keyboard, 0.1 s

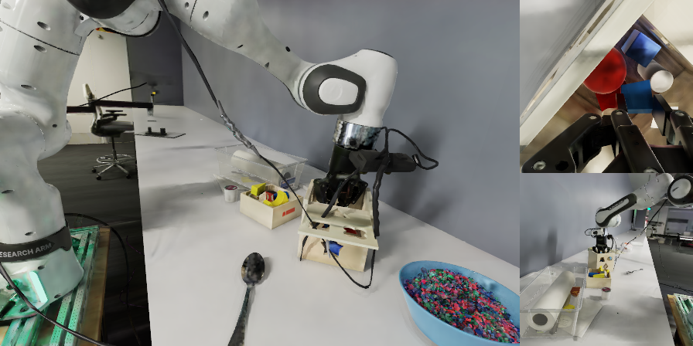R 184 274 538, -11 99 3, -92 -8 -39, 30. Camera 360, 2 32 95, 100 -5 0

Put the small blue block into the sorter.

> z15
